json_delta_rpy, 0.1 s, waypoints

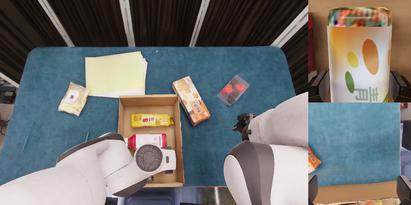R 330 -253 311, -2 -1 -100, -100 0 2, 85. L 270 6 49, -1 0 -100, -100 -9 1, 63. Camera 248 -4 876, 33 1 -94, 7 -100 1

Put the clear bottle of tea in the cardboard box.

{"left": {"position": {"x": -0.1, "y": -0.6, "z": -0.5}, "rotation": {"roll": 0.0, "pitch": 0.1, "yaw": 0.0}, "grip": 0.80}}
